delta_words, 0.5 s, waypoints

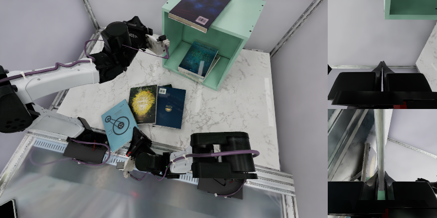R -123 633 190, -68 30 67, -36 -93 5, 11. L -94 365 530, 36 1 93, 0 100 -1, 0. Camera 717, 0 91 42, 100 0 0

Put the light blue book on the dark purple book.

R right 3 up 26 near 1 tipaway 1 cw 2 tipleft 5 close 11 L right 0 tipaway 0
